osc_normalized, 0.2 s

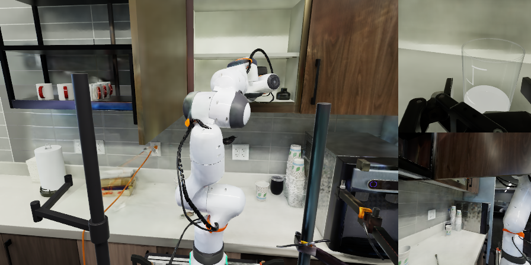R 633 -158 718, 94 29 -18, 29 -96 -1, 88. Camera -768 -43 827, 96 10 -26, 10 -99 0

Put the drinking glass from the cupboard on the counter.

[0.043, 0.012, -0.001, 0.000, 0.000, 0.000, -1.00]
